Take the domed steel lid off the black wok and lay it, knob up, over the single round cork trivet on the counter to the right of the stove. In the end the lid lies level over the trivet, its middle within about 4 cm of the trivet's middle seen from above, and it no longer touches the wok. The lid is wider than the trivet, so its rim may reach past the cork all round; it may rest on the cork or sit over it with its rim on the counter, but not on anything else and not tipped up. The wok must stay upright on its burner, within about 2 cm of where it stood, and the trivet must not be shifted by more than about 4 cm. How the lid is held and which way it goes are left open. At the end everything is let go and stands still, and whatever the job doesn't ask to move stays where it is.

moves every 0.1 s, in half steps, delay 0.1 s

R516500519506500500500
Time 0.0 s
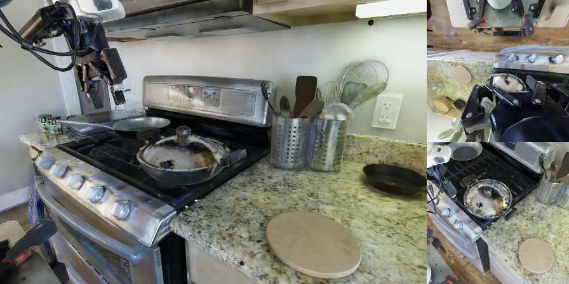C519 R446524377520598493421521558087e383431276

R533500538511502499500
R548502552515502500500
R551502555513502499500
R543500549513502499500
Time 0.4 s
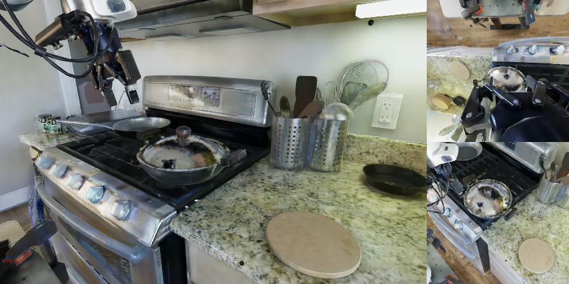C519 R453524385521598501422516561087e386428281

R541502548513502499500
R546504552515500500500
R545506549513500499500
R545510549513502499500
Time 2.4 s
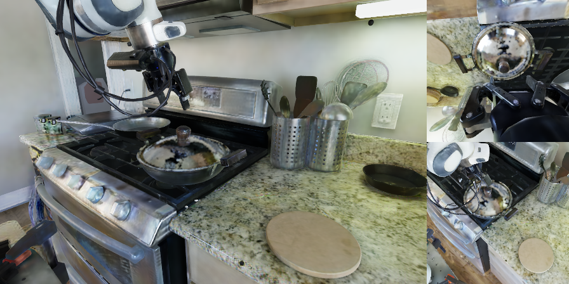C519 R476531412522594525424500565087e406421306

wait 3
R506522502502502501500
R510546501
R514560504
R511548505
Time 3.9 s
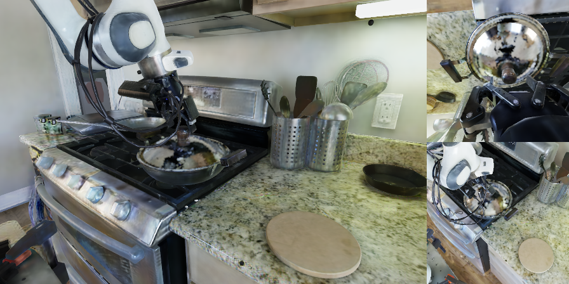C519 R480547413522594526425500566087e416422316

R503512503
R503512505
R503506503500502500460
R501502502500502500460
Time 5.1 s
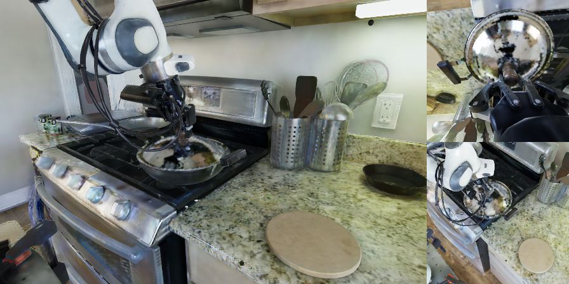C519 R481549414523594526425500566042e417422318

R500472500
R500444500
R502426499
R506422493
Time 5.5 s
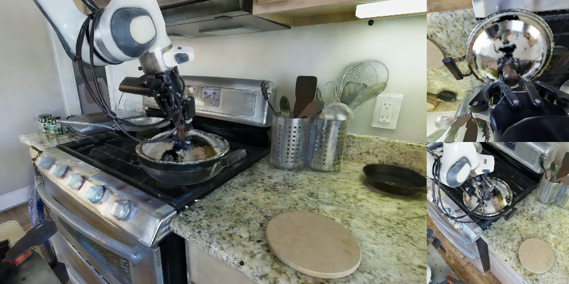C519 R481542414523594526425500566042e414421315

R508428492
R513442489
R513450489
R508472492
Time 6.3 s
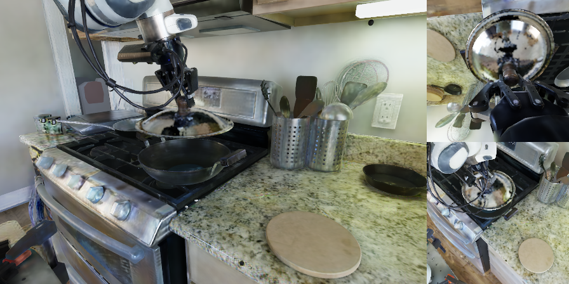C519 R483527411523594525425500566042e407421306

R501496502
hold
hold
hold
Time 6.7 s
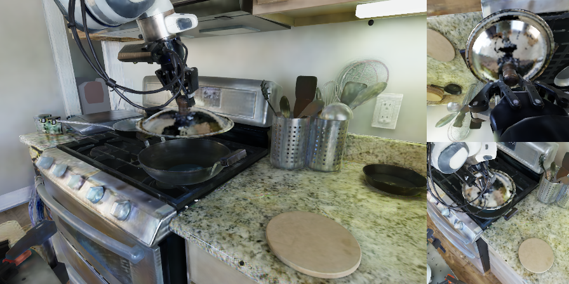C519 R483527412523594526425500566042e407421306

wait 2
R522500481
R543500462
R558500447
R552500452
R547500455
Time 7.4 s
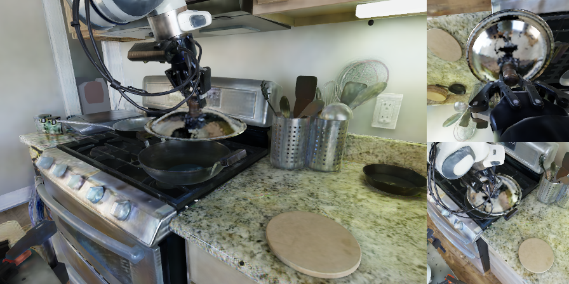C519 R492527404523594526425500566042e408421304

R533502470
R534502468
R539500463
R557500449
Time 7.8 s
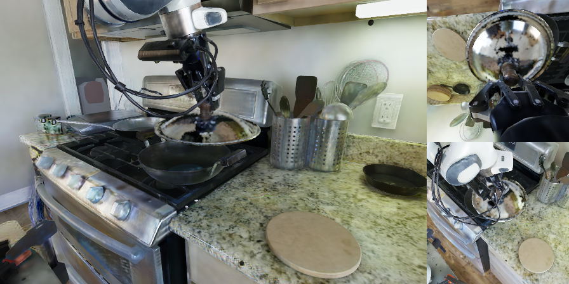C519 R500527396523594526425500566042e409421303

R537500469
R532502473
R540502465
R560500448
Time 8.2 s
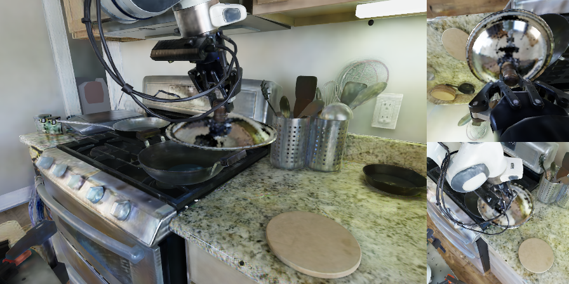C519 R509527389523594526425500566042e411421303

R537502469
R531502477
R540502465
R560500448
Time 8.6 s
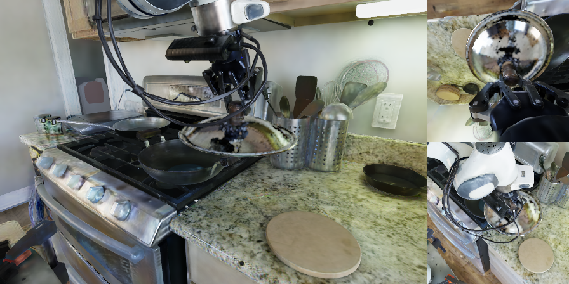C519 R518527381523594526425500566042e413421303

R538502467
R531502477
R540504467
R560504448
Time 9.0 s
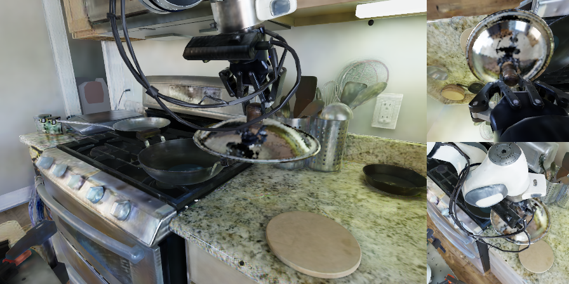C519 R526527373523594526425500566042e416421303

R538504467
R531510477
R537520469
R557528451
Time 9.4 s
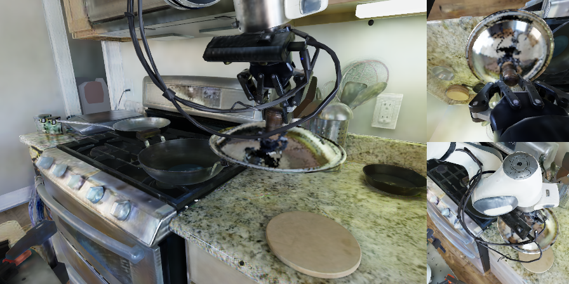C519 R535528365523594526425500566042e420421305

R537518471
R527526485
R529538479
R543556462
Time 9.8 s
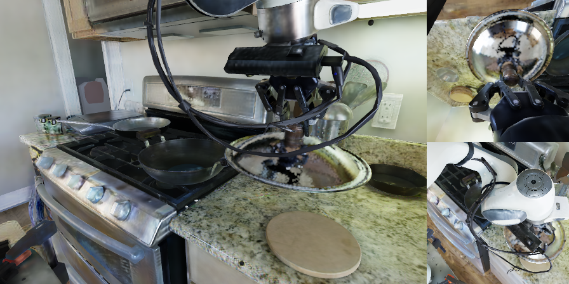C519 R542533358522594526425500566042e426422309

R531536477
R517536490
R515550490
R522574479
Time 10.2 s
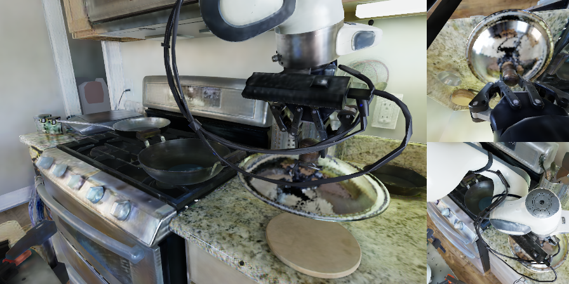C519 R548542353522594526425499566042e434424314

R520548489
R511540499
R507550498
R509574490
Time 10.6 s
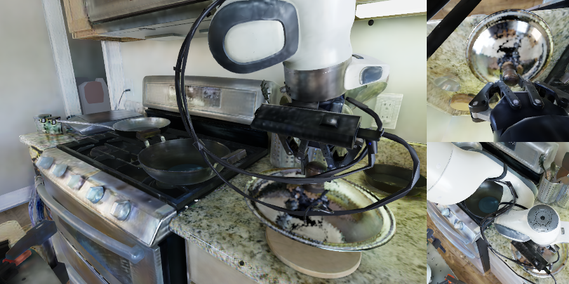C519 R551553351522594526425499566042e441428319

R511554497
R507532504
R502530501
R501540496
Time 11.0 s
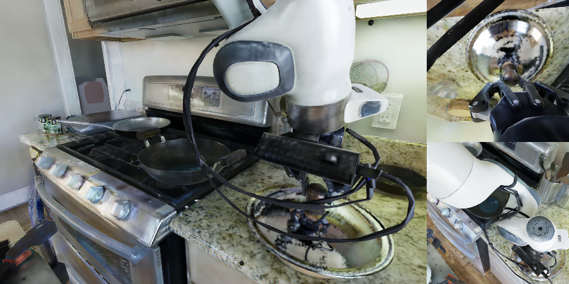C519 R552564350522594526425500566042e448432323

R502534501
R503520505
R500516500
R501518498
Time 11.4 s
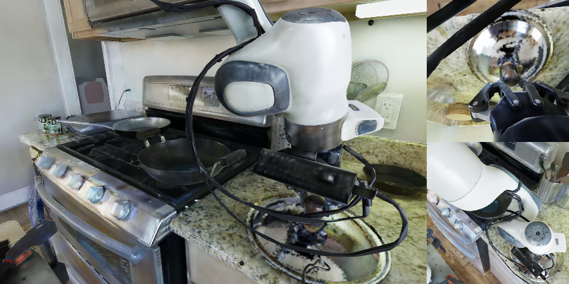C519 R552570350522594526425500566042e451434325

R502518501
R502516501
R502516501
R500512500
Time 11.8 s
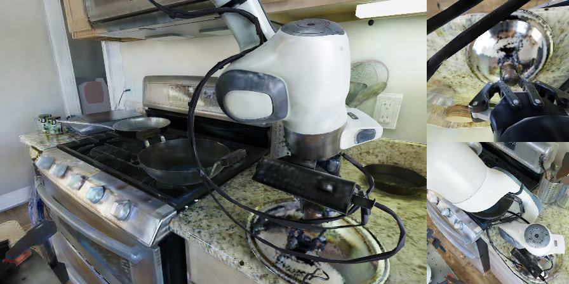C519 R552573350522594526425500566042e453436326

R502506501
hold
hold
hold
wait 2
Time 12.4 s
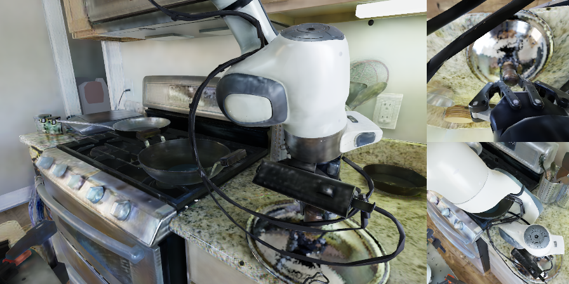C519 R552574350523594526425500566042e454436326

hold
hold
R500500500500500500540
R500500500500500500540
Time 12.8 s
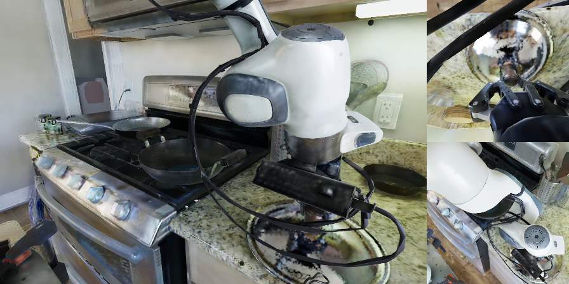C519 R552574350523594526425500566042e454436326

R500500500500500500540
R498500499500500500538
R495488497500500500529
R491474494500500500521
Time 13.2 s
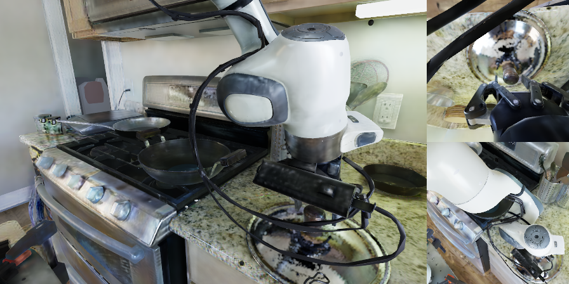C519 R552573350523594526425500566071e453436325

R485446486500500500512
R479428480
R475422477
R475426477
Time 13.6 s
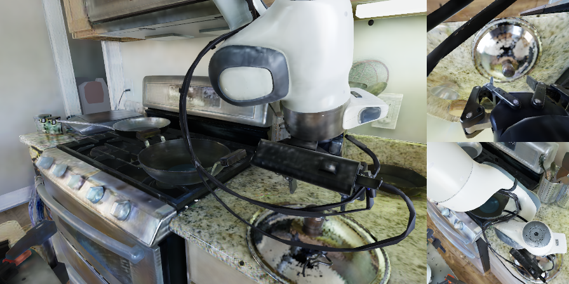C519 R550562347523594527425500566088e446430321

R480442482
R483454487
R489478493
R495494497
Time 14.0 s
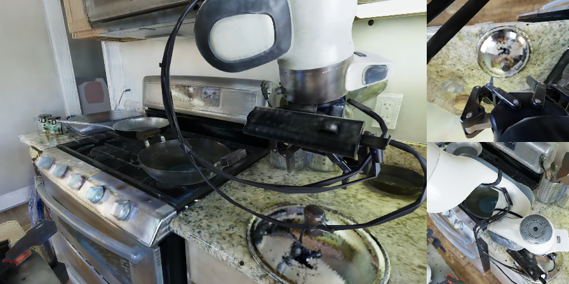C519 R547550344523594526425500566088e437425314

R498504499
hold
hold
hold
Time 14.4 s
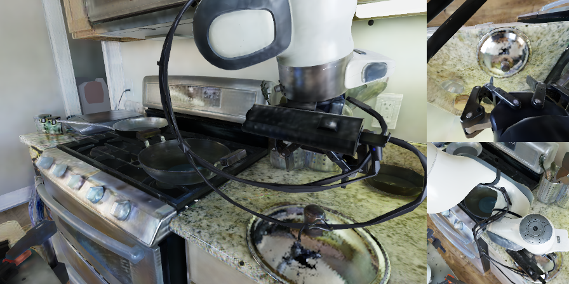C519 R546550344523594526425500566088e436425314

hold
hold
hold
hold
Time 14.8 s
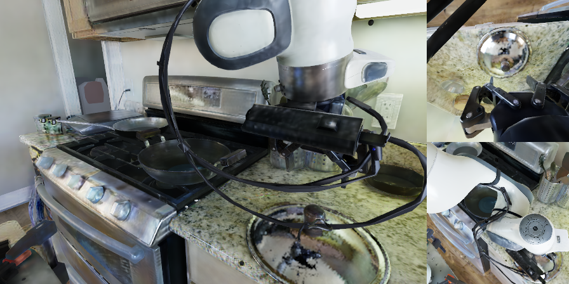C519 R546550344523594526425500566088e436425314

hold
hold
hold
hold
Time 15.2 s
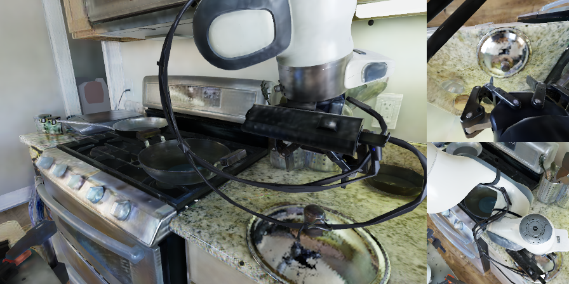C519 R546550343523594526425500566088e436425314

hold
hold
hold
hold
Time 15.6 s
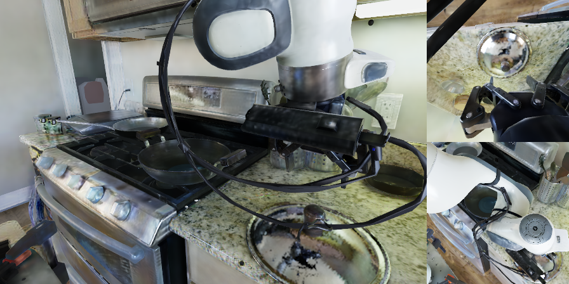C519 R546550343523594526425500566088e436425314

done
